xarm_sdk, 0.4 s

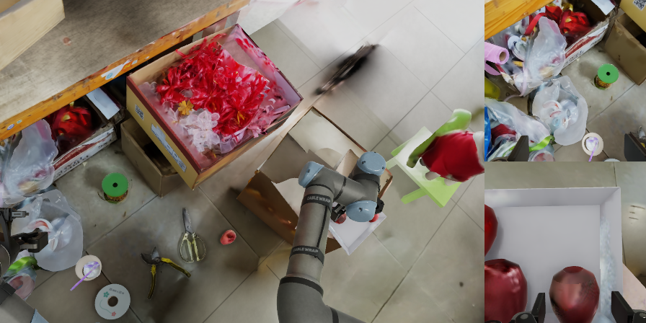R 449 -661 388, -21 -15 -97, -56 83 0, 65. L 371 276 603, 48 0 -88, 1 -100 0, 87. Camera 157 17 1525, 38 -27 -89, -9 -96 25
right.set_servo_cartesian([448.9, -661.3, 388.5, -179.7, -14.8, -145.9])
right.set_gripper_position(627)
left.set_servo_cartesian([371.3, 276.1, 602.7, 179.9, -28.9, 0.8])
left.set_gripper_position(847)

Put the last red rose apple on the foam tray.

right.set_servo_cartesian([430.7, -588.1, 462.2, -177.1, -11.7, -157.6])
right.set_gripper_position(850)
